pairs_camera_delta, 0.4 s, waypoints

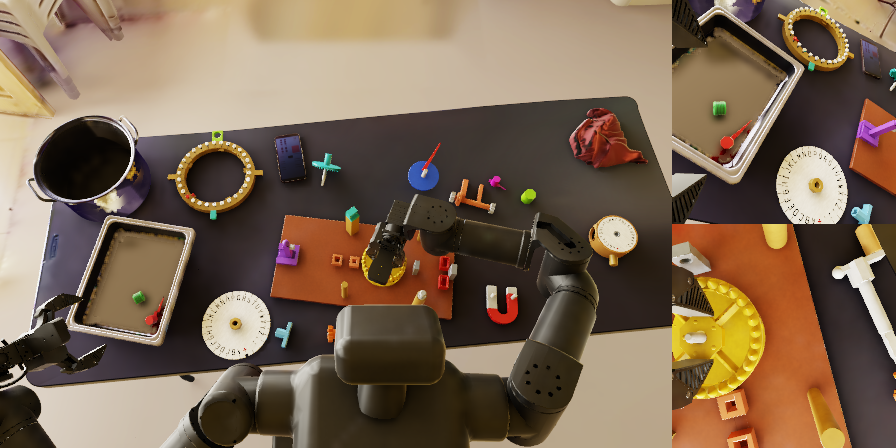R 130 95 1347, 2 39 92, -92 -35 16, 42. L -533 216 1125, 29 -17 94, 42 91 4, 108. Camera 1351, -2 -39 -92

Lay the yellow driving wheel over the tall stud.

R: position x=+0 y=+2 z=+6 rotation rx=+0.1 ry=+0.1 rz=+0.0 grip=-42 | L: position x=+0 y=+0 z=+0
